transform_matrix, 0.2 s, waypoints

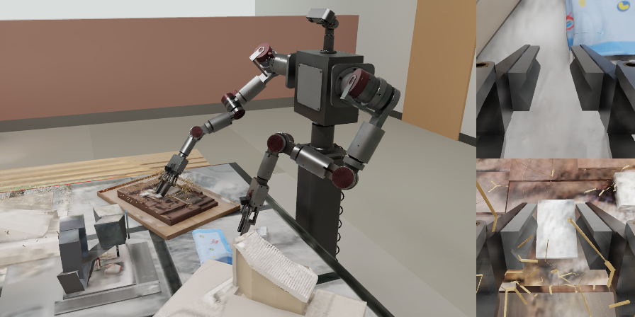R 639 -305 73, 62 30 -72, 43 -90 0, 31. L 448 318 155, 34 -4 -94, -11 -99 0, 25. Camera 934 1616 943, -32 -88 -34, -94 34 0
right matrix: 0.650 0.434 0.623 0.639 0.313 -0.901 0.301 -0.305 0.692 -0.001 -0.722 0.073; gripper: 0.031
left matrix: 0.933 -0.114 0.342 0.448 -0.108 -0.994 -0.035 0.318 0.344 -0.004 -0.939 0.155; gripper: 0.025

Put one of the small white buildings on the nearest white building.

right matrix: 0.638 0.450 0.624 0.629 0.326 -0.893 0.311 -0.293 0.697 0.005 -0.717 0.104; gripper: 0.019
left matrix: 0.933 -0.114 0.342 0.448 -0.109 -0.993 -0.035 0.318 0.344 -0.004 -0.939 0.155; gripper: 0.026
